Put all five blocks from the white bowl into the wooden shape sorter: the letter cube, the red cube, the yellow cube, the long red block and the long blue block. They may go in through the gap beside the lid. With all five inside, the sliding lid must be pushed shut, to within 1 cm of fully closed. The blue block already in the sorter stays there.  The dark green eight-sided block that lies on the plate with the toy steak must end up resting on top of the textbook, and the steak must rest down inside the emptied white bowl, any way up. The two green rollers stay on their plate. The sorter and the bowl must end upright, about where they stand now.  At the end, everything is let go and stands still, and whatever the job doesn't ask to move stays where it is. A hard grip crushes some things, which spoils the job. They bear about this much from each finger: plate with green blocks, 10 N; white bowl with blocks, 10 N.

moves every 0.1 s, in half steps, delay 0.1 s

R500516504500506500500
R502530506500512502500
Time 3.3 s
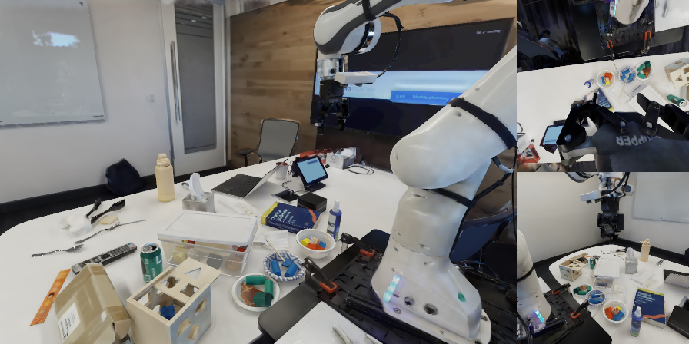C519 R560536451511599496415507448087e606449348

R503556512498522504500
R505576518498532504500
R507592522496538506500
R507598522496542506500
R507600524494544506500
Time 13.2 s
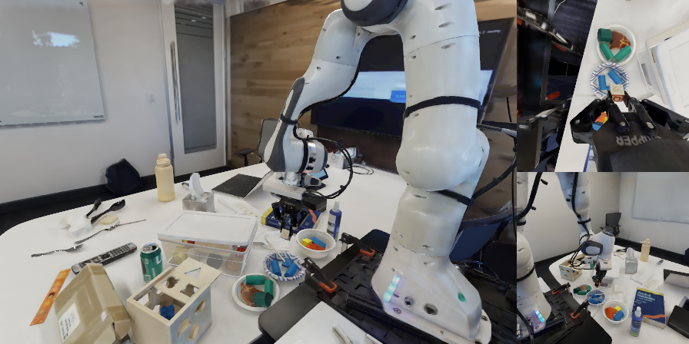C519 R526619436492598483418504557029e563456398

R431474427506502496490
R431474427506502496490
R433474427508500496490
R435476429508500496490
R435476429508500496490
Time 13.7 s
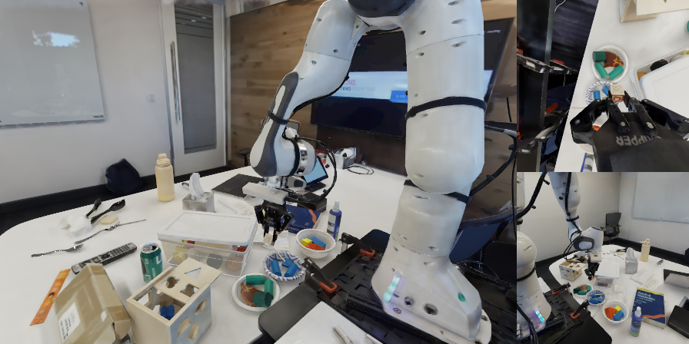C519 R511616424494599486417503556029e559455391

R435476431506500496490
R435476433506498498490
R431476435506498498490
R427478437506500498490
R425478435506500498490
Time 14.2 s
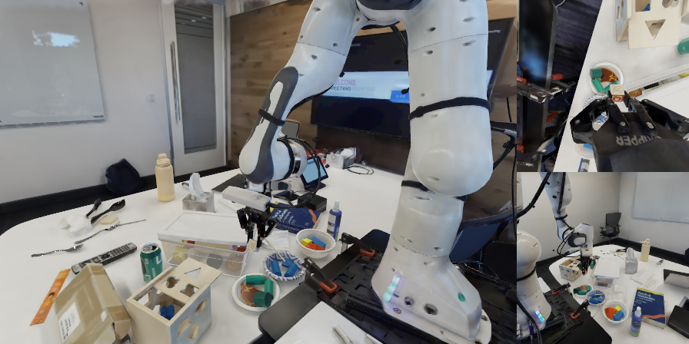C519 R499613412495599489416501554029e556454384

R423480435506500496490
R425480435506500496490
R425482437506500494490
R429486439504500494490
R429490441504500492490
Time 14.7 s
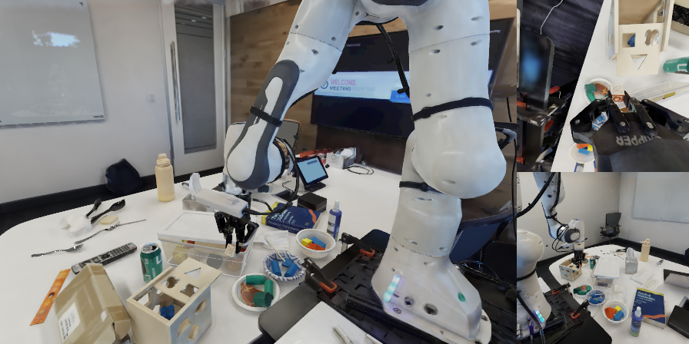C519 R484609399493600493415498552029e554455379

R429492443504500490490
R429492445506500490490
R427492445506500490490
R427494445506500490490
R427494445506500490490
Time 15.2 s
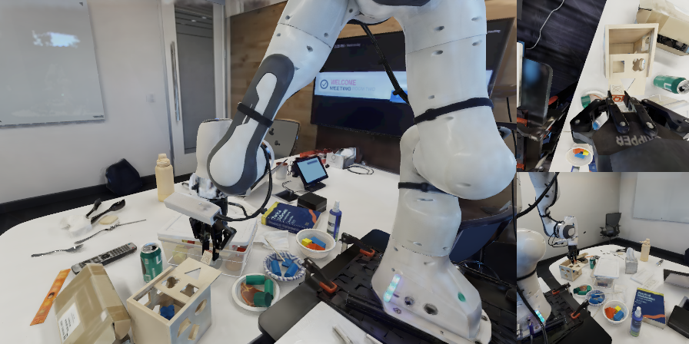C519 R470606387495600494413498550029e549456375

R427494445508500490490
R428494447508500492490
R448498464508500492490
R455498470508500492490
R459500476508502492490
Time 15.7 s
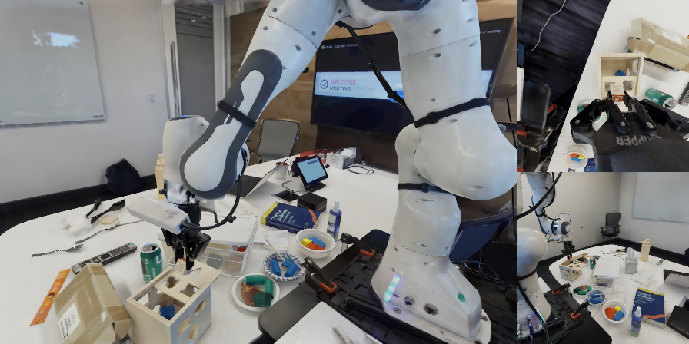C519 R457604377496600496412498548029e544459371

R461498476508502492490
R469498481508502492490
R473500483508502492490
R477500489508502492490
R480500491508502492490
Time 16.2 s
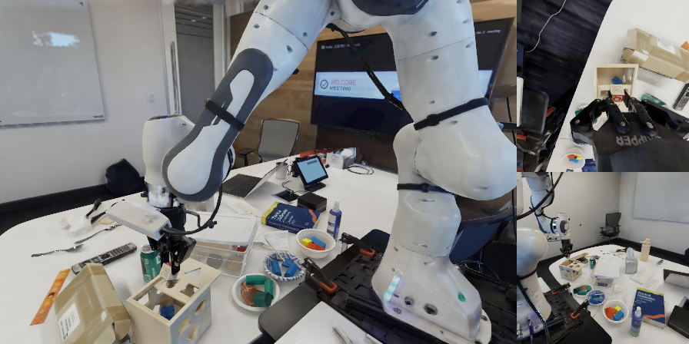C519 R451603372496600497412498547029e541461369

R484500491508502492490
R486500493508502492490
R488500493508502492490
R488500495508502494490
R488500495508502494490
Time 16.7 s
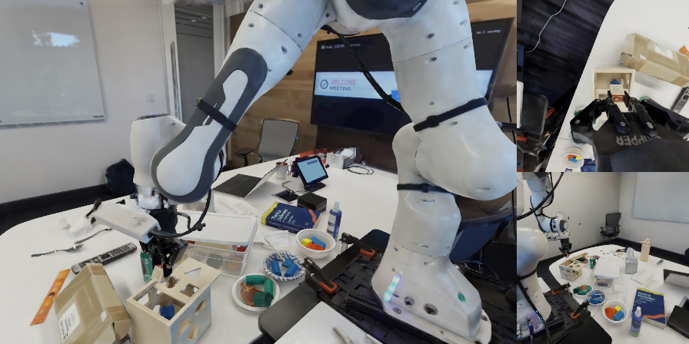C519 R448603370497600497411499547029e540462368

R492500498508504494490
R496502500506504494490
R500502504506504492490
R502502504506504492490
R502502504506504494490
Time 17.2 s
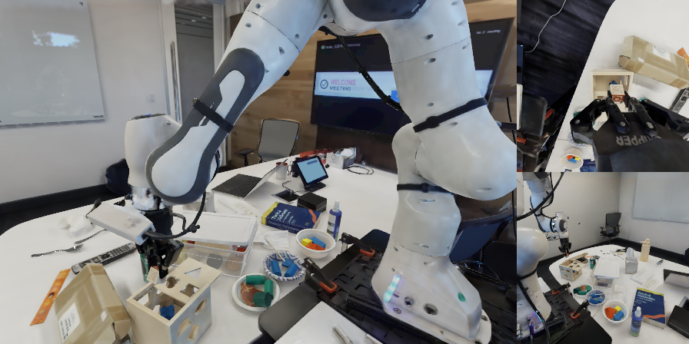C519 R446603369497600497412499547029e539463368

R502502504506502494490
R502500502506502496490
hold
hold
hold
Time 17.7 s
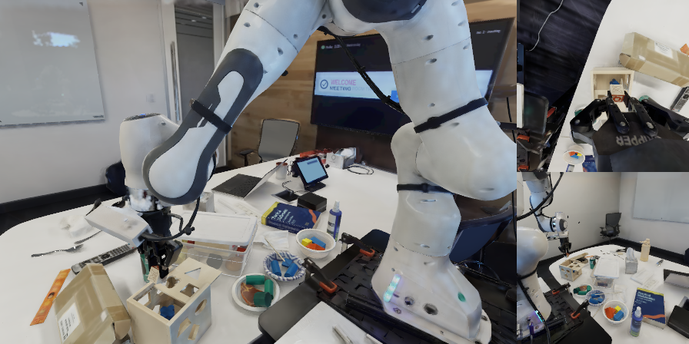C519 R447603369500600500412500548029e538463367

hold
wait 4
R498508502504500508490
R492514504509500514490
R490522506511500522490
R492528504511500526490
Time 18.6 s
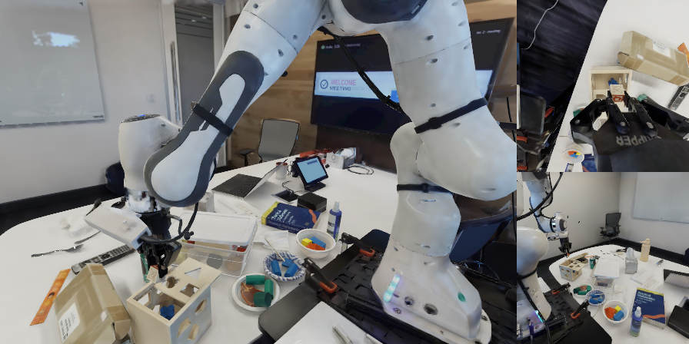C519 R445604370496600504412495548029e538464366

R496530502511500528490
R496528502511500528490
R498528502511500526490
R498530500509500522490
R500542498505500516490
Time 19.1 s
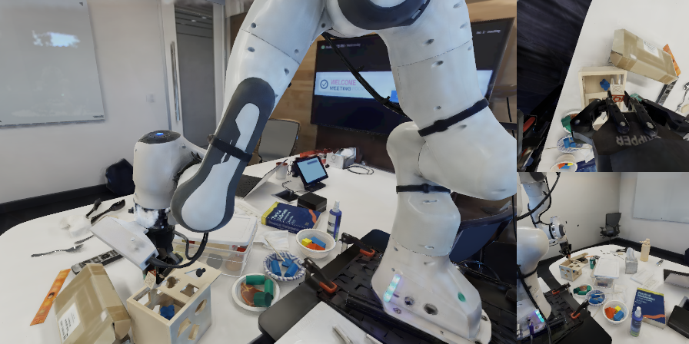C519 R443609372482598512414478546029e535466362

R500554496501500512490
R500564498498500508490
R500572500498500506490
R496574500
R490570498498500506490
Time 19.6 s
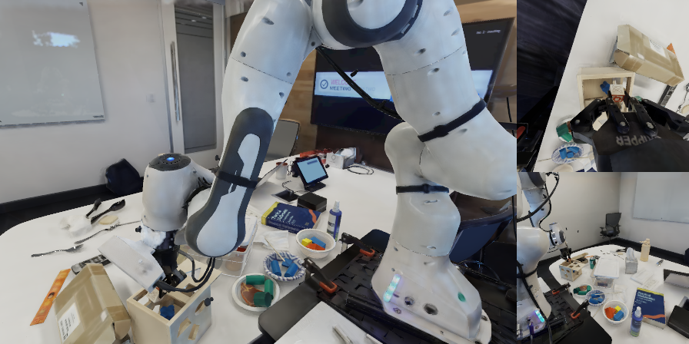C519 R444621371480597513414476546029e530472358

R486552499498502506490
R484546497498502506490
R484538497498502506490
R486534497498502506490
R488530497498502506490
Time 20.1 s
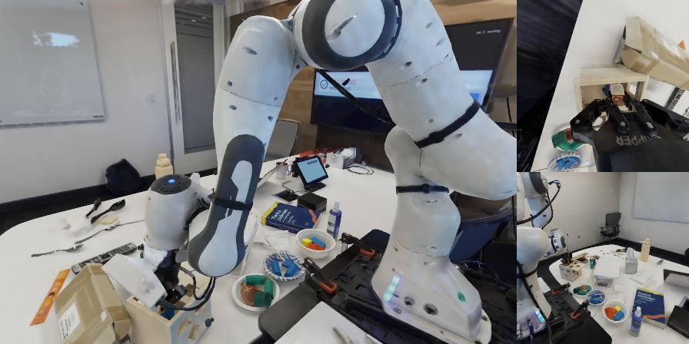C519 R444630372480597514414476545029e525479357

R490526494496502506490
R490524494496502506490
R490522494496502506490
R492520494496502506490
R492518494496502506490
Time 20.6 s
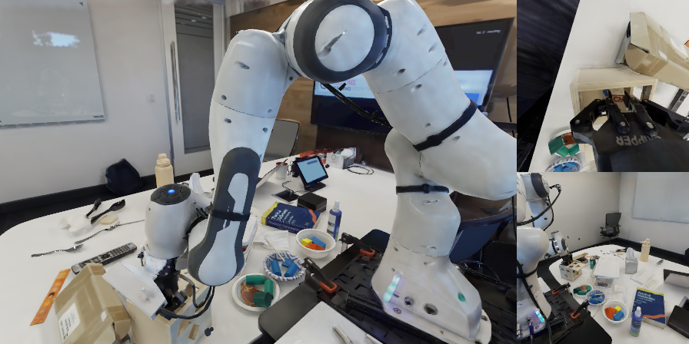C519 R443634372480597514414476545029e522482357

R492514494496502506490
R492510494496502506490
R492506494496504506490
R494502494496504506490
R494502494496504506490
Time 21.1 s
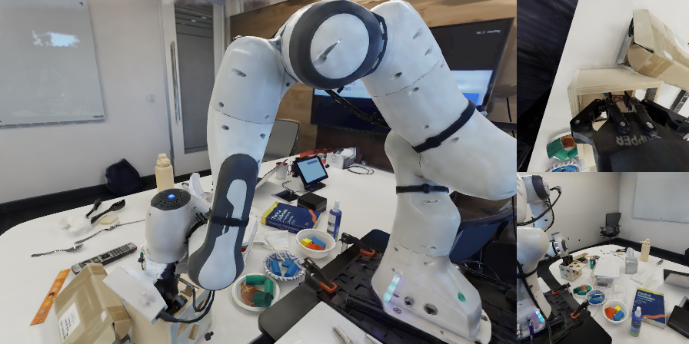C519 R443636372480597514414476545029e521484356

R494500494496502506490
R494500494496502506490
R498502494496502504490
R500502494
R502500496
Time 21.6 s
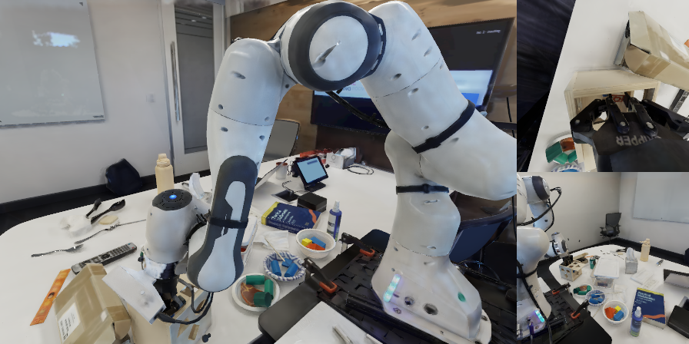C519 R442636372478597513415474547029e521485356

R504500496
R504498498
R504498500
R504498502
R504498502
R504498502
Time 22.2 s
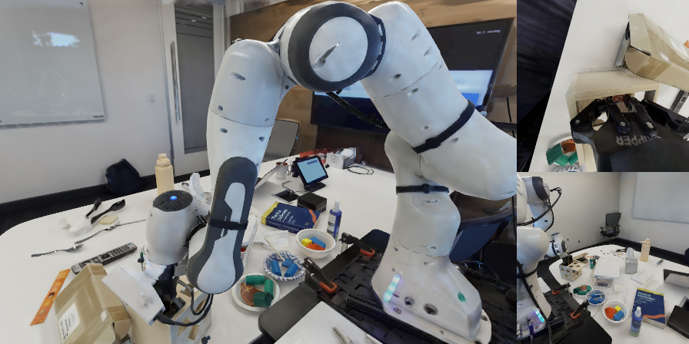C519 R442636371477597513415474547029e521485356

R504498502
R502498502
R502496502
R502496500
R502496500
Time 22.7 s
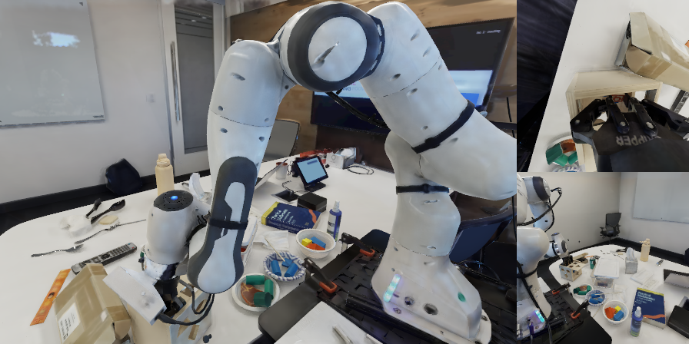C519 R442636371477597512415474546029e521485357

R502496498
R502496498
R500496500
hold
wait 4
R500500500500500500514
